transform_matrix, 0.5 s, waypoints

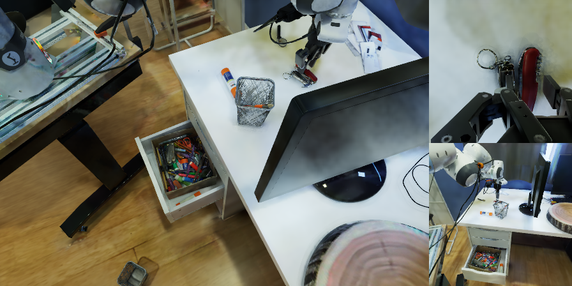R 514 587 34, -4 -1 -100, 21 98 -2, 40. Camera 692 -46 666, -30 35 -89, 75 66 0
matrix: -0.977 0.208 -0.038 0.514 0.209 0.978 -0.008 0.587 0.035 -0.016 -0.999 0.034; gripper: 0.040

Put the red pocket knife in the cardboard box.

matrix: -0.978 0.208 -0.001 0.519 0.208 0.978 -0.006 0.591 0.000 -0.006 -1.000 0.023; gripper: 0.039
